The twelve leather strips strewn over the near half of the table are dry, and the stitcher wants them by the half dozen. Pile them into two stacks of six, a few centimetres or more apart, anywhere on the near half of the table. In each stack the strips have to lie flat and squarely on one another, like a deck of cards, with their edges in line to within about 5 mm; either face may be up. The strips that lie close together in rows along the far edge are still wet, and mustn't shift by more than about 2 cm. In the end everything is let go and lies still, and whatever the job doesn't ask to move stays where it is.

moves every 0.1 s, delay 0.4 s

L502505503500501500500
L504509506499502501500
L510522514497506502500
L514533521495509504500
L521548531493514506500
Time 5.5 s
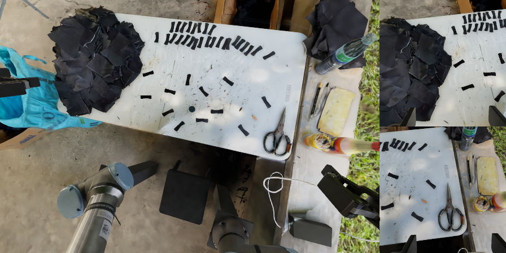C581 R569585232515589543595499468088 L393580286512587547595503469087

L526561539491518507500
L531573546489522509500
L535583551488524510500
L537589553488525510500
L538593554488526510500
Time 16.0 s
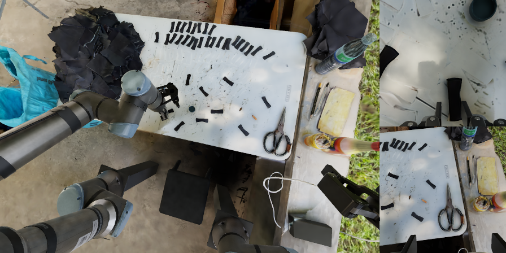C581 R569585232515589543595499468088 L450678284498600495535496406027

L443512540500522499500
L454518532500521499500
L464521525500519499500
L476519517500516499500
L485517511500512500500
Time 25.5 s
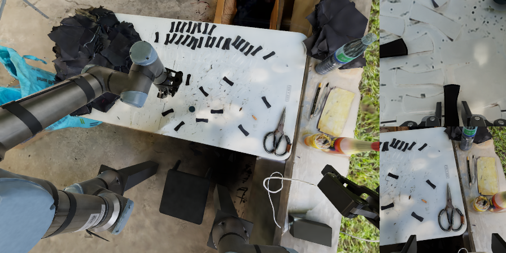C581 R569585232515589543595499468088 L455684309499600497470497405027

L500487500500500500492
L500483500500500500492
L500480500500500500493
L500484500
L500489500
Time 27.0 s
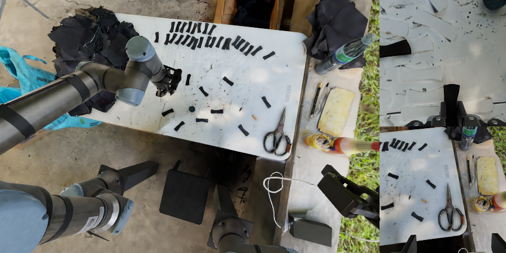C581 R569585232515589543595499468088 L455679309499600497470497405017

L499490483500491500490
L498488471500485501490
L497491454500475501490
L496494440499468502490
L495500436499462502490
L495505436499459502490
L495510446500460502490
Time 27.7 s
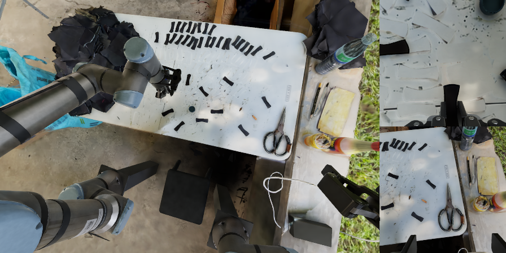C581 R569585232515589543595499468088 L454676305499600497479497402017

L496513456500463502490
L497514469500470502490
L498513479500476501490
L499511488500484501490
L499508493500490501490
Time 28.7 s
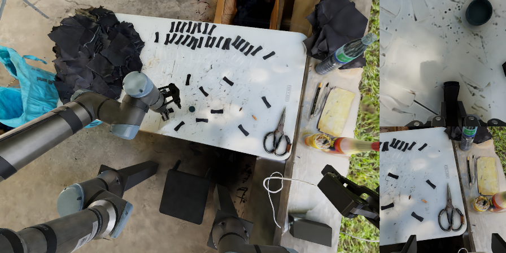C581 R569585232515589543595499468088 L453679283498600496537497407017

hold
hold
hold
hold
hold
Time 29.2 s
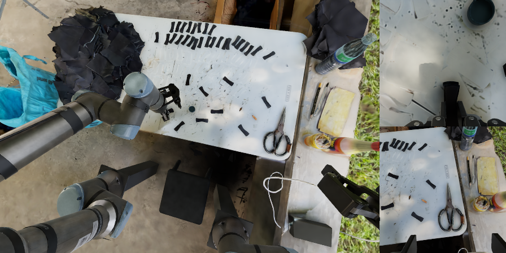C581 R569585232515589543595499468088 L453680282498600495539496408017

L500500501501500500514
L500500501501500500511
L501495503501499500511
L502491504501497500511
L508486514501491500508
L515482523501486500500
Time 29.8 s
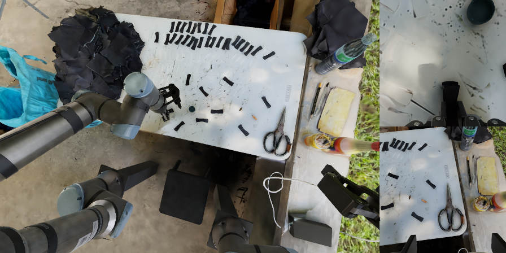C581 R569585232515589543595499468088 L453680282498600495539496408017

L524482539501478500500
L532485551501471500500
L540490563501466500500
L545495571502463501500
L547502574502461501500
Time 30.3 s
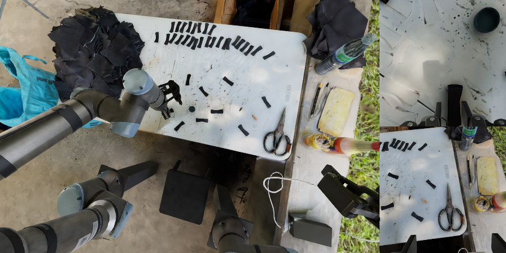C581 R569585232515589543595499468088 L455677286498600496547497412028

L547508574502461501500
L542515567502460500500
L538520560502460500500
L529523547502463500500
L522525535502466500500
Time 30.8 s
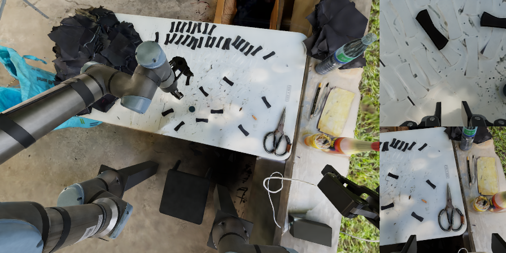C581 R569585232515589543595499468088 L466675304499600498573499431028

L515522523501472500500
L509519514501478500500
L505514508501485500500
L503510504501491500500
L502506502500495500500
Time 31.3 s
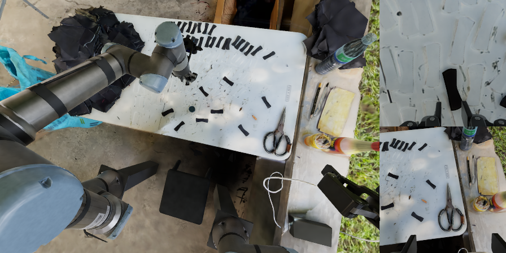C581 R569585232515589543595499468088 L476680321499600500594500465028

L501504501
L501502500
hold
hold
hold
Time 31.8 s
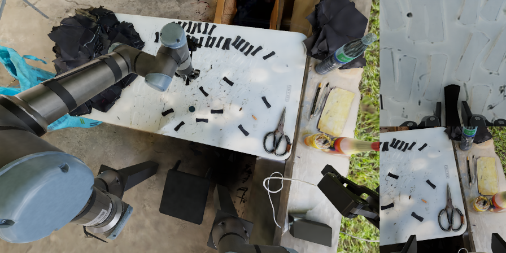C581 R569585232515589543595499468088 L478684324500600500598501480028

hold
L500500499500500500481
L500500500500500500481
L499499500500500500481
L499498500
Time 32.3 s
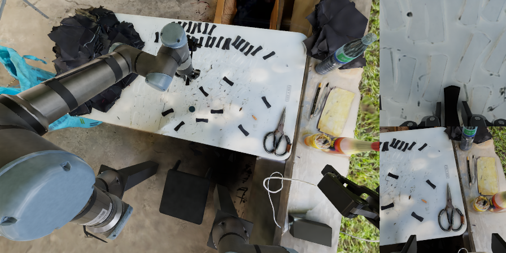C581 R569585232515589543595499468088 L478685324500600500598501481028

L499493500500500500491
L499487500500500500493
L500483500501500500493
L500480501501500500493
L500484501
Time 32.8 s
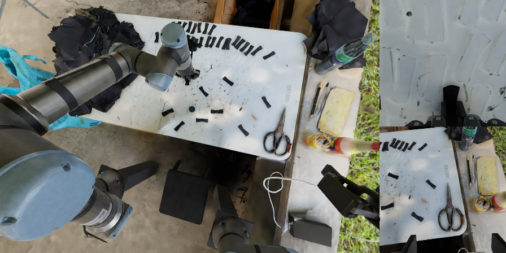C581 R569585232515589543595499468088 L478685324499600500598501481017

L500488501
L500492501
L500495501
L500497501
hold
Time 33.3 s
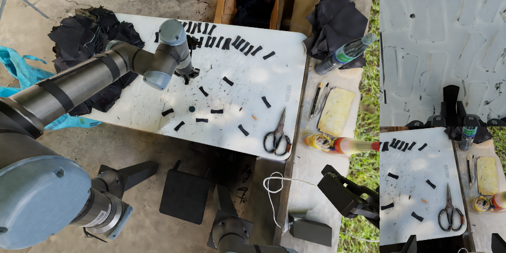C581 R569585232515589543595499468088 L478680323499600500598501481016

hold
hold
hold
hold
L498497497500502500490
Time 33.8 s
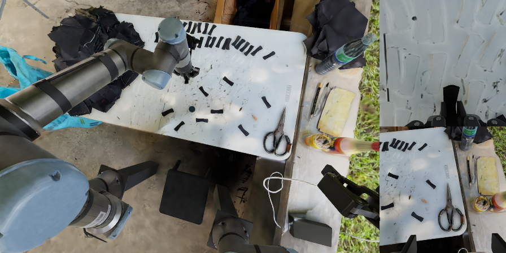C581 R569585232515589543595499468088 L478679324499600500598501481016

L496492494499504500490
L488488480499510500490
L481485467498517500490
L470486449498526500490
L461487435498535500490
L454492424498541500490
L450497417497544500490
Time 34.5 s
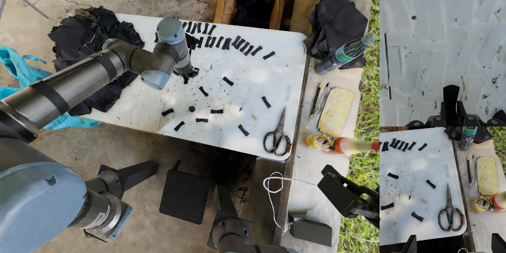C581 R569585232515589543595499468088 L477677321499600500597501476016

L451503419497546500490
L454508424497547500490
L462512437497544500490
L469515448497541499490
L478515464498533500490
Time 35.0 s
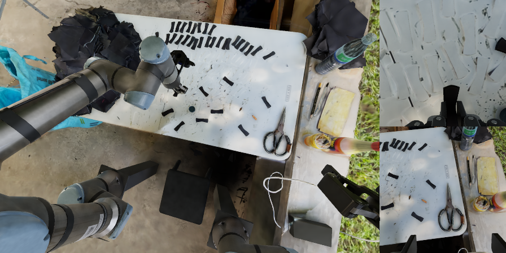C581 R569585232515589543595499468088 L466674303499600499583500444016

L485515475498526500490
L491512485499518500490
L494509492499511500490
L497506495499506500490
L498503498499503500490
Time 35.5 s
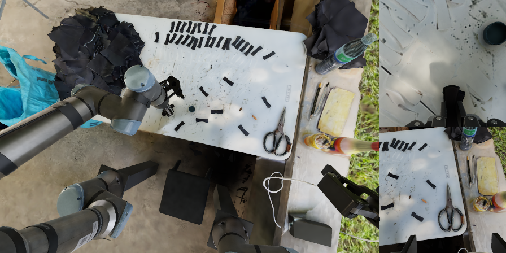C581 R569585232515589543595499468088 L455677284498600496549498413016

L499502498
L499502499
L499502499
L499502499
hold
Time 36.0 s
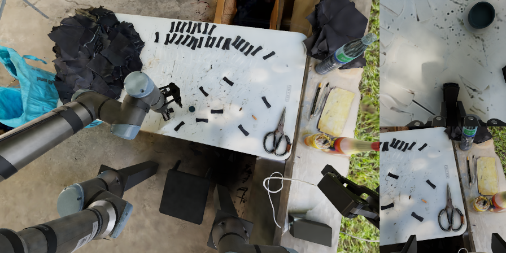C581 R569585232515589543595499468088 L454679282498600496541497409016

hold
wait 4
L500499500501500500514
L500499500501500500511
L503494497501499500511
L505489495501498500511
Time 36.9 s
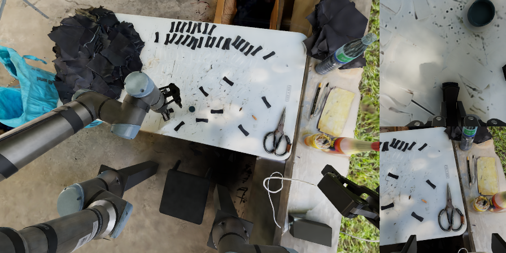C581 R569585232515589543595499468088 L453680282498600495540496409016

L515487483501494500508
L524486471501490500500
L533493461501484500500
L539500452501479500500
L536509455501477500500
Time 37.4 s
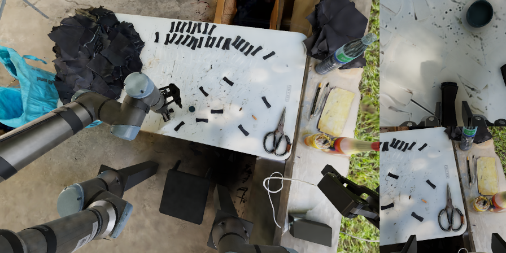C581 R569585232515589543595499468088 L454679281498600496541497409027

L531516461502477501500
L522517473502481501500
L514518482501485501500
L508514490501490500500
L504510495500493500500
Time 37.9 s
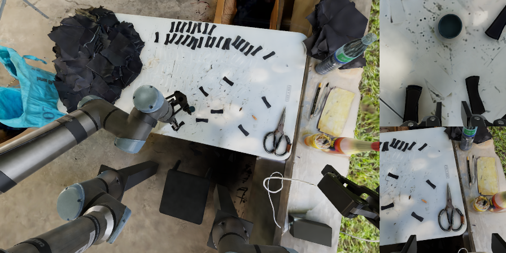C581 R569585232515589543595499468088 L464678269498600497558498418027

L502507497500496500500
L501504498
L501503499
hold
hold
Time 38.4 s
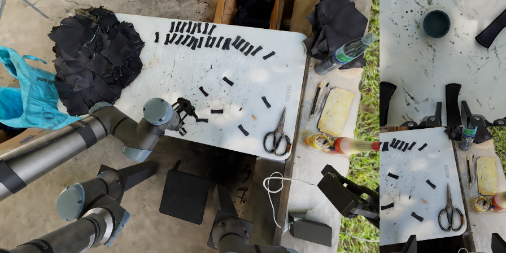C581 R569585232515589543595499468088 L467682265498600498568500427027

hold
hold
hold
hold
hold
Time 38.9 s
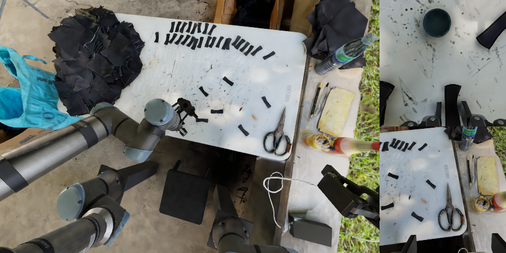C581 R569585232515589543595499468088 L467683265498600498569500427027

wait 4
L500500500500500500482
L500500500500500500482
L500499500500500500482
L500498500
L500493500500500500491
L500487500500500500493
L500484500500500500493
L500482500500500500493
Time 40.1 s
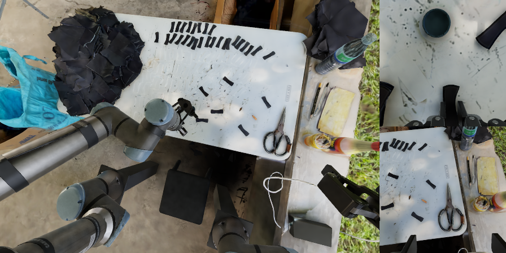C581 R569585232515589543595499468088 L468683265498600498569500427017

L500486500
L500490500
L500494500
L500497500
hold
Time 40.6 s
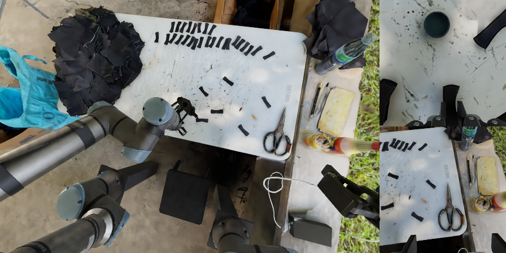C581 R569585232515589543595499468088 L468679265498600497569500427017

hold
hold
hold
hold
L497498503500501500490
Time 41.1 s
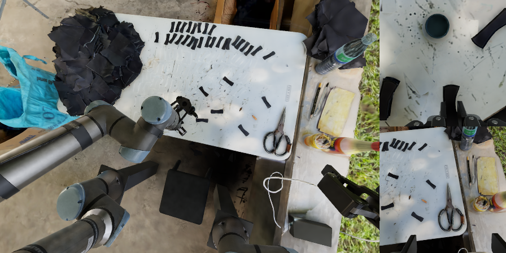C581 R569585232515589543595499468088 L468677265498600497569500427017

L494495506500503500490
L485493517500507500490
L476492527499511500490
L468495538499517500490
L462499544498522499490
L464503542498524499490
L468508537498524499490
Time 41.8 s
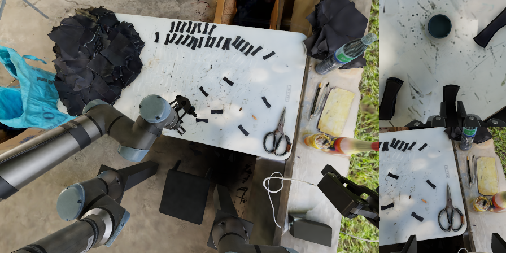C581 R569585232515589543595499468088 L466676267498600497566499425017

L476510527498521499490
L483511519499517500490
L490509512499511500490
L494507507500507500490
L497504504500504500490
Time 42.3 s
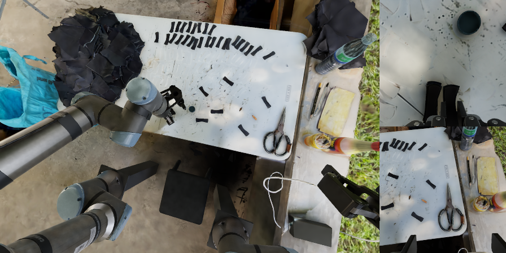C581 R569585232515589543595499468088 L456677279498600496547497412017

L498503502
L499502501
hold
hold
hold
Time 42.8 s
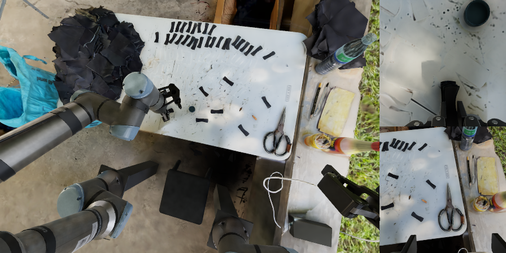C581 R569585232515589543595499468088 L453679282498600496538497408017

hold
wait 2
R500503503 L500499500500500500514
R500507506499499500500 L500500500500500500511
R500516514497496500500 L500493500500499500511
R500524521496494500500 L500487500501498499511
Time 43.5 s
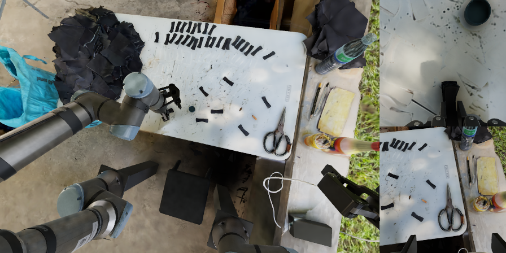C581 R569585232515589543595499468088 L453679282498600496538497407017

R500535530493490500500 L497471500503495498508
R500544538491488500500 L494457502505492497500
R501553545490486500500 L487439502507487495540
R501559550489485500500 L479426502509483493540
R501564552489484500500 L469414502510480492540
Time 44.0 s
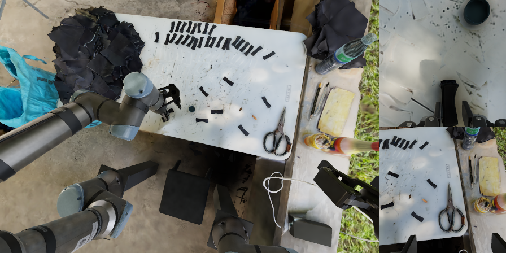C581 R569588234514590542596499470088 L453678282498600496538497408028

R501567554489483500500 L461405502511479491540
R501569553488483500500 L453401502512478491540
R501570553488483500500 L447400502512478491535
R500570553488483500500 L442400503513477491521
R500571552488483500500 L439400503513477491519
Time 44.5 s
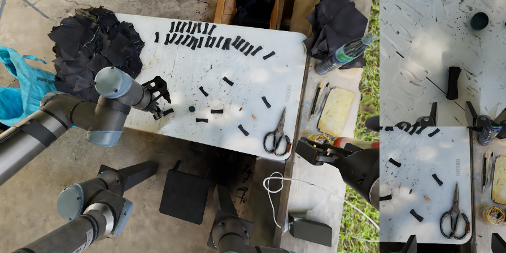C581 R569606250508594533599496487088 L447657283504600505553502415052

R500572551489483500500 L435402503513477491513
R501573550489483500500 L433403503513477491500
R501574548489483500500 L431404503513477491500
R501575546488483500500 L430405503513478491500
R501574542488484500500 L431409503513478491500
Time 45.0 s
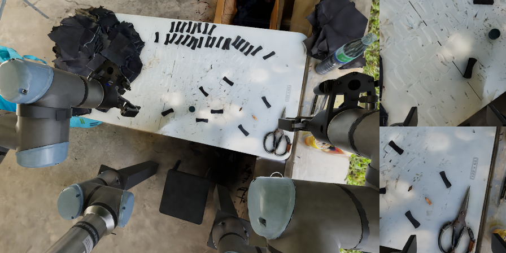C581 R569627265504598521600495505088 L430627284511598519572506430087

R501572539488484500500 L433413503513478491500
R501566532489485500500 L439423503512479492500
R500559527490486500500 L446431502511481492500
R500547520492488500500 L457446502509484494500
R500537515494490500500 L467458501507488495500
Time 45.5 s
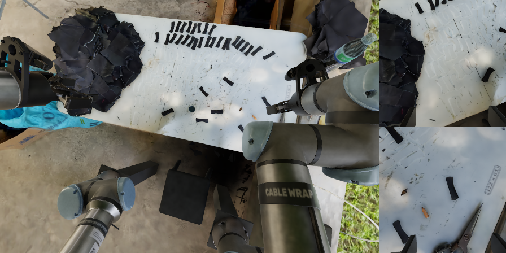C581 R569647278501599511598496521088 L411602285513593533585506448087

R500524509496493500500 L479473501505492497500
R500515506498496500500 L488483500503495498500
R500508503 L494491500502497499500
R500504502 L497495500
R499502501 L499497500
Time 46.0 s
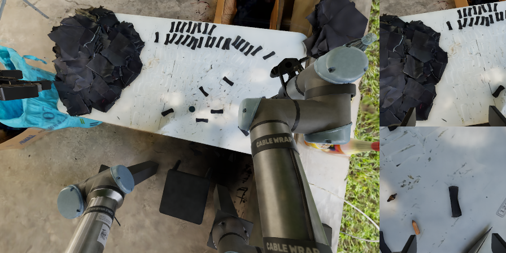C581 R569664286500600501593499536088 L395582286513588546594504467087

R499501501 L500498500
L500498500
hold
hold
hold
